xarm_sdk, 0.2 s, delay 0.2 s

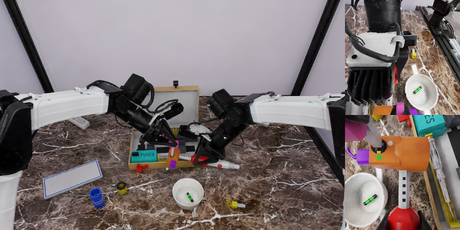R 298 -74 86, -9 59 -80, 96 -15 -22, 30. L 301 1 159, -24 -80 -55, -97 15 22, 7. Camera -169 -1 663, 76 0 -65, 0 -100 -1
right.set_servo_cartesian([297.5, -73.6, 86.2, -164.9, -33.8, 72.4])
right.set_gripper_position(267)
left.set_servo_cartesian([301.2, 0.7, 158.6, 158.3, -53.9, -80.8])
left.set_gripper_position(67)

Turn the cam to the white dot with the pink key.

right.set_gripper_position(155)
left.set_servo_cartesian([299.3, 1.6, 151.6, 157.9, -54.0, -80.5])
left.set_gripper_position(9)
